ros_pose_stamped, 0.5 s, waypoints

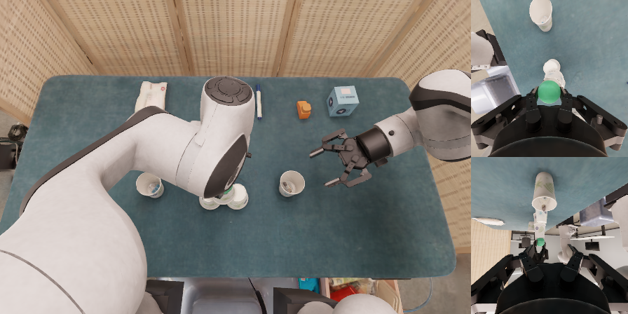R 392 -213 210, -38 84 -38, -91 -41 0, 72. L 347 29 194, -15 4 -99, 95 -27 -15, 46. Camera 171 -1 835, 36 0 -93, 6 -100 2
right_pose: {position: {x: 0.3918, y: -0.2134, z: 0.2096}, orientation: {x: -0.697, y: 0.451, z: 0.469, w: 0.303}}
right_gripper: {position: 0.0719}
left_pose: {position: {x: 0.3466, y: 0.0291, z: 0.1941}, orientation: {x: -0.796, y: -0.601, z: 0.047, w: 0.061}}
left_gripper: {position: 0.0456}

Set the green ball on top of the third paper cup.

right_pose: {position: {x: 0.3919, y: -0.2136, z: 0.2096}, orientation: {x: -0.697, y: 0.451, z: 0.469, w: 0.303}}
right_gripper: {position: 0.0722}
left_pose: {position: {x: 0.3474, y: 0.0281, z: 0.1943}, orientation: {x: -0.796, y: -0.601, z: 0.047, w: 0.060}}
left_gripper: {position: 0.0757}
